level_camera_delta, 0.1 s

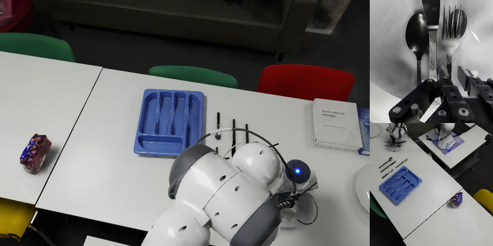R 372 1065 388, 17 96 20, -74 0 67, 20. Camera 1110, 0 84 55, 100 0 0

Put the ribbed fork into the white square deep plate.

R498489500500500500499
